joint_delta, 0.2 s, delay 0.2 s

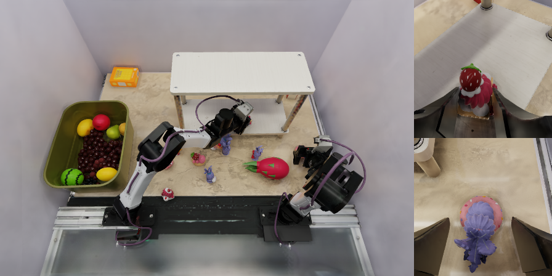R joints -47 83 11 41 -42 -21, 269 -437 38, 92 0 -40, 0 -100 -1, 85. L joints -50 130 83 34 0 3, 407 -173 92, 62 -74 -25, -77 -63 -4, 41. Camera -167 9 954, 49 -1 -87, -1 -100 1

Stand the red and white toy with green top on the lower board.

R500499500500500500420 L501498501499501500538
